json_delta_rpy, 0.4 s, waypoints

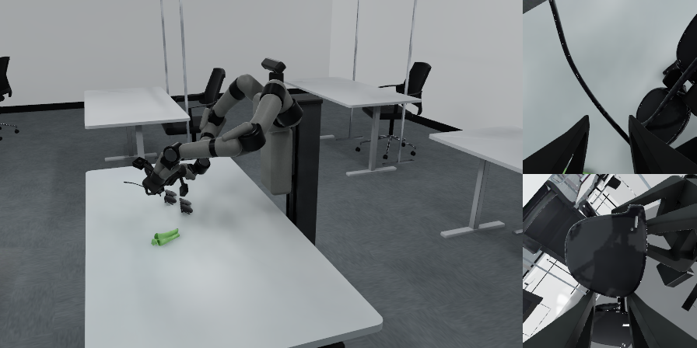R 536 -15 194, 88 48 3, -34 58 74, 29. L 561 53 170, 25 -64 -72, -72 -62 30, 36. Base. Camera 682 1758 840, -30 -89 -34, -95 32 0

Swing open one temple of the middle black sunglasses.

{"right": {"rotation": {"roll": 0.0, "pitch": 0.1, "yaw": 0.1}, "grip": 0.27}, "left": {"position": {"x": 7.9, "y": 5.6, "z": -2.5}, "rotation": {"roll": -2.0, "pitch": 4.1, "yaw": 5.0}}}
